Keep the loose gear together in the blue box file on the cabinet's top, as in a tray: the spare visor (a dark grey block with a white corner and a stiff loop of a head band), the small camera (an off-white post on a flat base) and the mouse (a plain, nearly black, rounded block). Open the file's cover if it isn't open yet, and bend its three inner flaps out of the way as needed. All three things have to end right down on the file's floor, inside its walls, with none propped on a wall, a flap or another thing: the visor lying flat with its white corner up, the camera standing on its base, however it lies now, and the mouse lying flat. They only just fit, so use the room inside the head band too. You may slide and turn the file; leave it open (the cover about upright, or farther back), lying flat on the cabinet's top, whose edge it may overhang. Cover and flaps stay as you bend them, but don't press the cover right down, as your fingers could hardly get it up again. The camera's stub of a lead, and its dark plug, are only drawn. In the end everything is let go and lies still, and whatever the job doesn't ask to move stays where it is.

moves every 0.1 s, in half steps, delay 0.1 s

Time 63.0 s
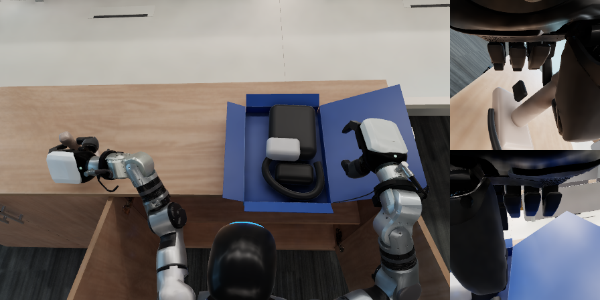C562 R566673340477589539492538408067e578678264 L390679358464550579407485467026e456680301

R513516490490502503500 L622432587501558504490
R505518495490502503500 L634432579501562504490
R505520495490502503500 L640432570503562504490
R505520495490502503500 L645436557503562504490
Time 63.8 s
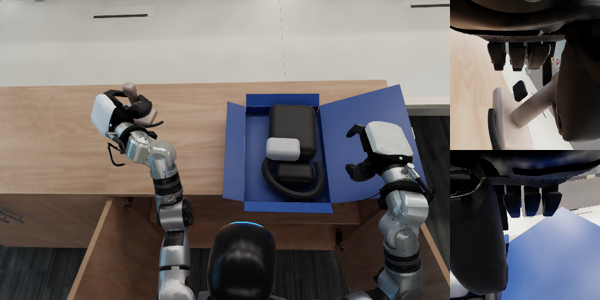C562 R567675339477590536490534407067e579678262 L438661379525552582409484538026e462674301

L668446504506570497490e510476497
L670452492506572497490e508484497
L673454483505574495490
L674458471505574495490
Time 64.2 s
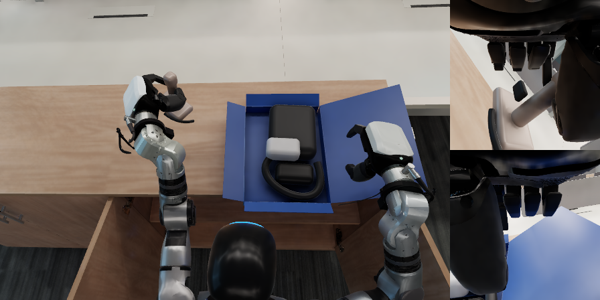C562 R567675339476590536490534407067e579678262 L466656379555553564432485571026e464672301

L673464463507576493490
L671482453507576493490
L668492445507578491490
L648514444507572489490
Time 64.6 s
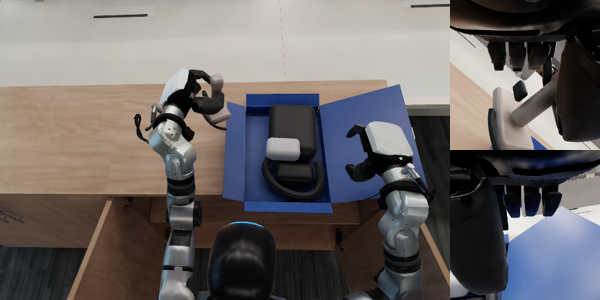C562 R567675339477590536490534407067e579678262 L494658372576555535467485593026e468673301

L630532446506566487490
L591546460508550487490
L563546470510536485490
L532522482512522484490
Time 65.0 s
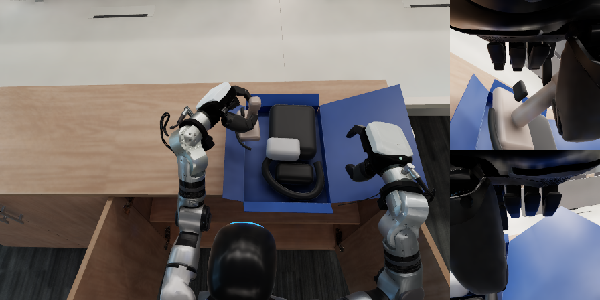C562 R567675339477590536490534407067e579678262 L511674366583556508498488599026e471682301

L519496487512514484490
L511470492510508485490
L507462493508506485490
L507460493508504485490
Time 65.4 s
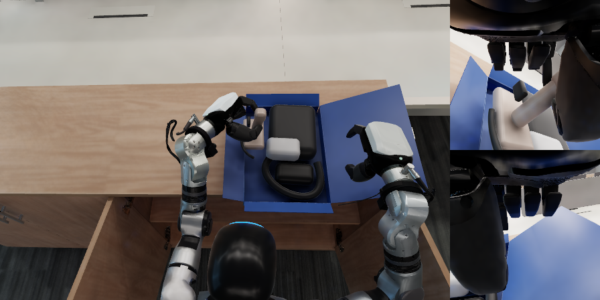C562 R567675339477590536490534407067e579678262 L513679365583555506502487599026e471688301

L507460495508504485490
L505458495508504485490
L503460496506504485490
L503468496504502487490
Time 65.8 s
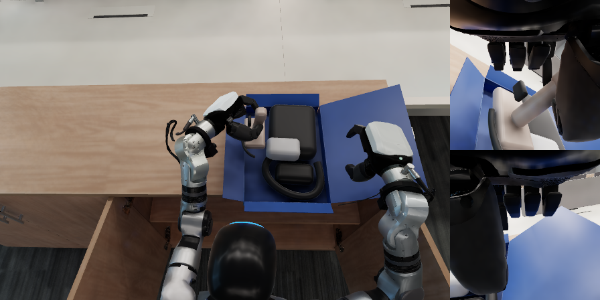C562 R567675339477590536490534407067e579678262 L513676365585552505503485599026e471688301

L504478497503502494490
L500486500
L500494500
hold
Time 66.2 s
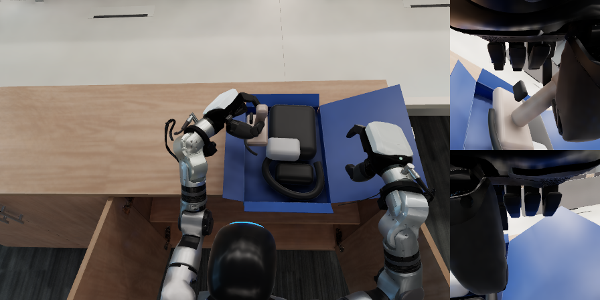C562 R567675339477590536490534407067e579678262 L514673364587549505503483599026e471687301

hold
hold
hold
hold
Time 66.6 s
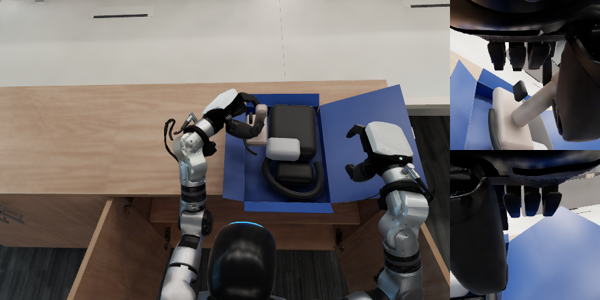C562 R567675339477590536490534407067e579678262 L514673364587549505503484599026e471687301

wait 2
L501500506
L502502512
L503504520500500502490
L501508524
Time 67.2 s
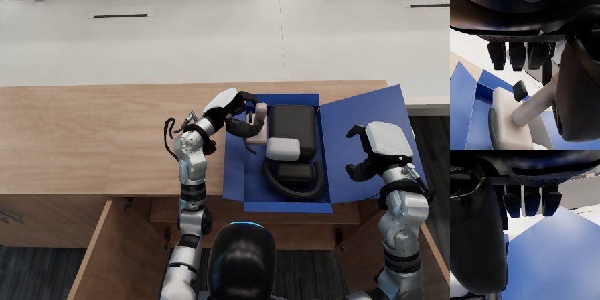C562 R567675339477590536490534407067e579678262 L514674366587550506503484599026e471685301

L502512530
L504514534498500502490
L508514529
L511514525498502498490
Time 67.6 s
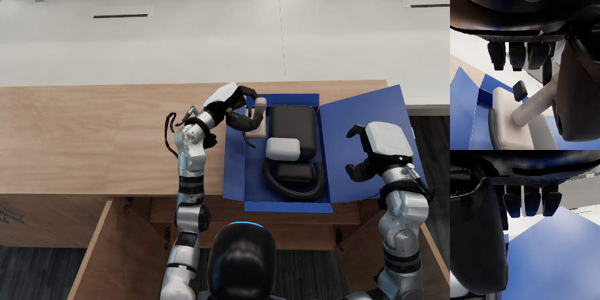C562 R567675339477590536490534407067e579678262 L514675372586551507502484599026e470680302

L512518517
L511520511499504496490
L506524503
L501524496
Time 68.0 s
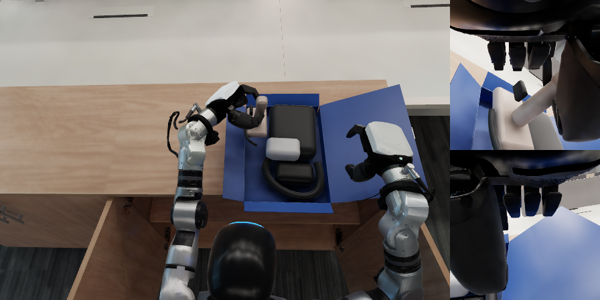C562 R567675339477590536490534407067e579678262 L515680375586551505503486599026e469677302

L499522496
L503522496
L506528497
L508532497
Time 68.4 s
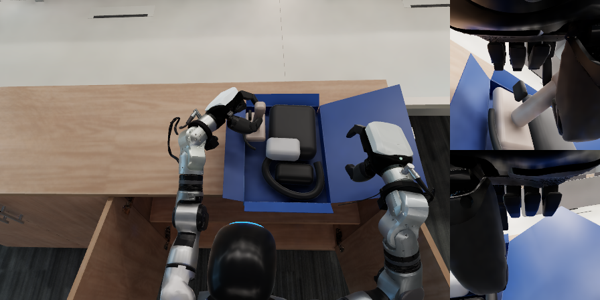C562 R567675339477590536490534407067e579678262 L514687374586551505503486599026e469683301

L506528497
L506524497
L506518497
L508514497
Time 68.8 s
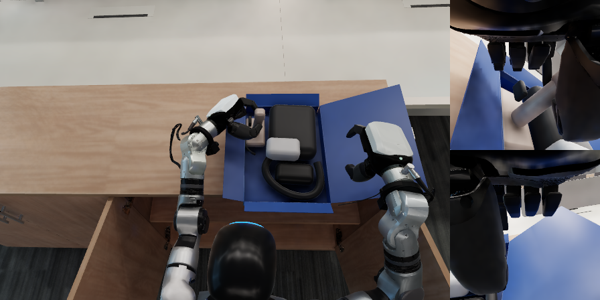C562 R567675339477590536490534407067e579678262 L514693374586551505503486599026e469687301

L506504497
L506502497
L506504497
L506502497
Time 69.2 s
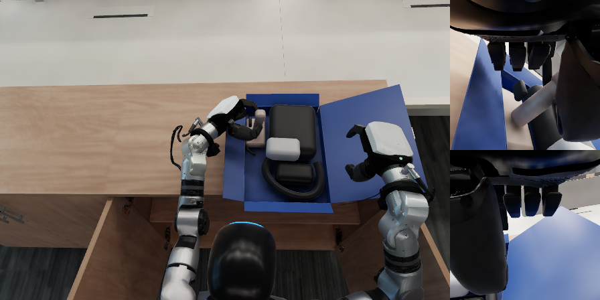C562 R567675339477590536490534407067e579678262 L514693374586550506503484599026e469688301

L506504497
L506504497
L504502497
L502504498
L502504498
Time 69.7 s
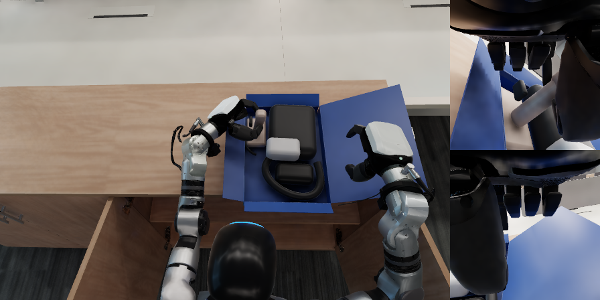C562 R567675339477590536490534407067e579678262 L515693374587549505503484599026e469689301

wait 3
L500502500500500500540
L500500500500500500540
L500500500500500500540
L498500500500500500531
L498500500500500500521
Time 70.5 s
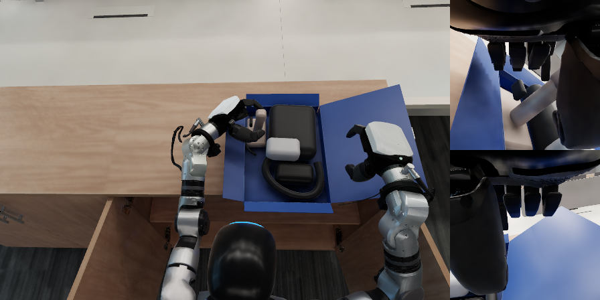C562 R567675339477590536490534407067e579678262 L515693374587549505503484599071e469689301

L498500500500500500509
L490492499500498500505
L482486500
L462464499
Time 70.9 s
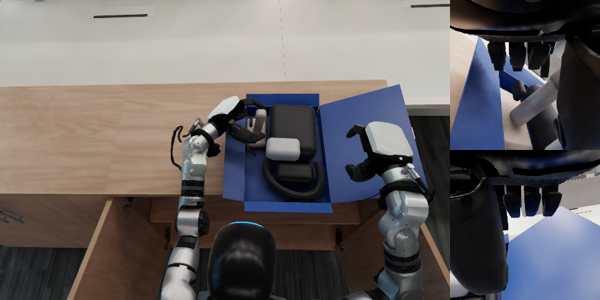C562 R567675339477590536490534407067e579678262 L514692374587549506503483599077e468688301

L447450499
L423440494506500497500
L406440490510500497500
L382456477517498494500
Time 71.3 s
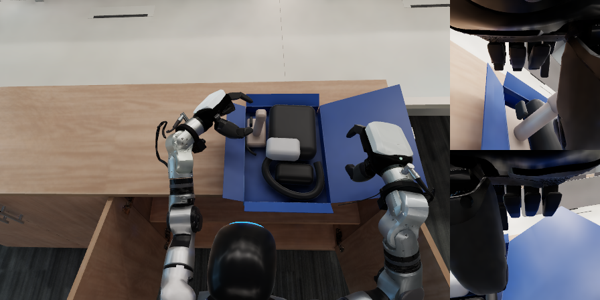C562 R567675339477590536490534407067e579678262 L503684374587549507502482598077e463686301

L367468467523496493500
L359478454531492492500
L360478446533490494500
L362478436533486494500
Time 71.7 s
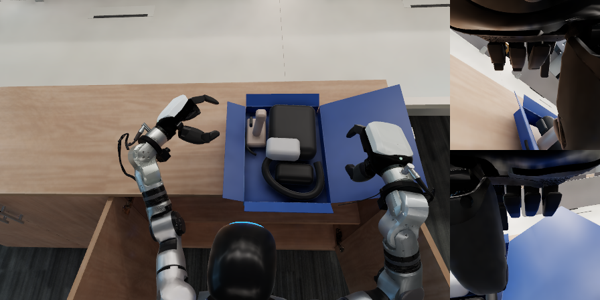C562 R567675339477590536490534407068e579678262 L476682368588544519495468595077e451694296

L363476427531484494500
L370476418528482496500e440544443
L374476414524480499500e440534439
L398478417518484500500
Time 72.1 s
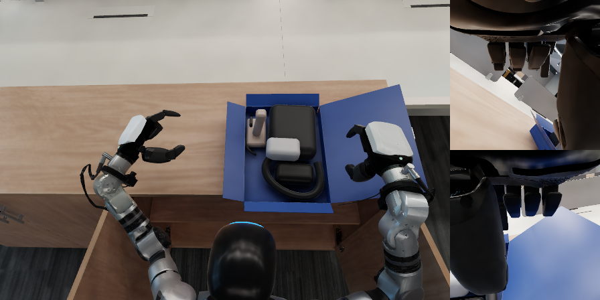C562 R567675339477590536490534407068e579678262 L452680355585539536484454587077e441702288

L420478426512488498500
L442482445508492501500
L459490461502494502500
L477498481
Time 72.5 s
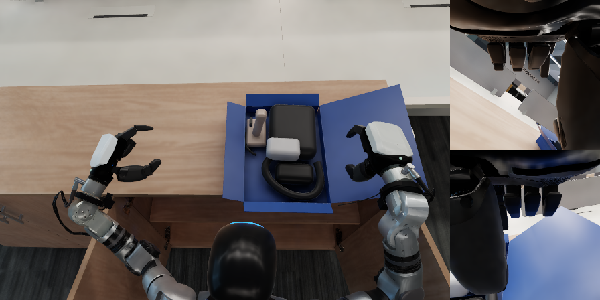C562 R567675339477590536490534407068e579678262 L442676345583536543479448583077e436704282

L487502490
L492504497e488500487
L492504497
L494504499
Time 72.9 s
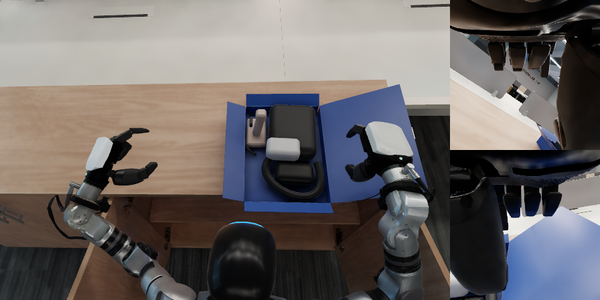C562 R567675339477590536490534407068e579678262 L441676344582536544479448583077e435704281

L494502499
L494504499
L496504501
hold
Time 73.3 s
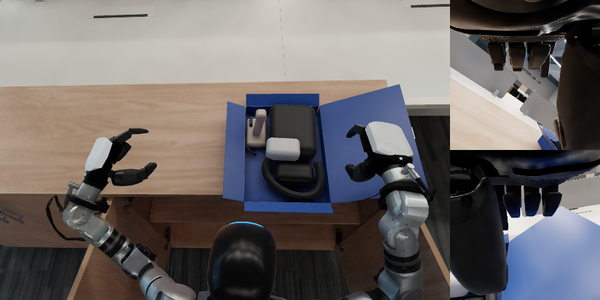C562 R567675339477590536490534407068e579678262 L440676343582536544479448583077e434704280

hold
hold
hold
hold
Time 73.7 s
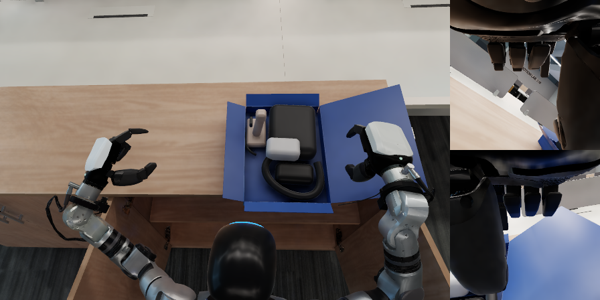C562 R567675339477590536490534407068e579678262 L440676343582536544479448583077e434704280

hold
hold
hold
hold
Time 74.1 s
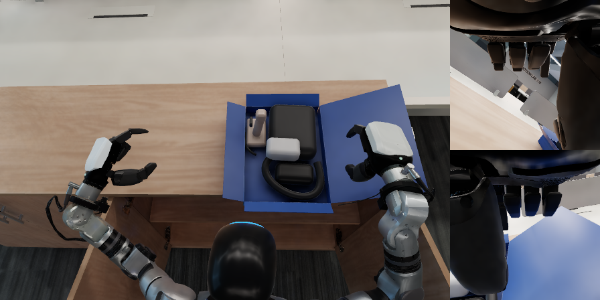C562 R567675339477590536490534407068e579678262 L440676343582536544479448583077e434704280

hold
hold
hold
hold
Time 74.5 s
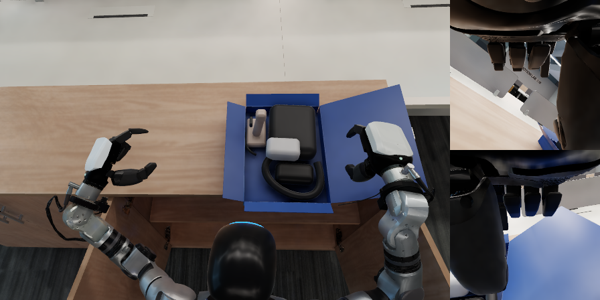C562 R567675339477590536490534407068e579678262 L440676343582536544479448583077e434704280

hold
hold
hold
hold
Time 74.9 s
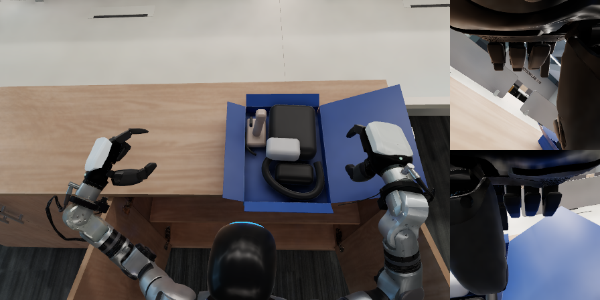C562 R567675339477590536490534407068e579678262 L440676343582536544479448583077e434704280

done
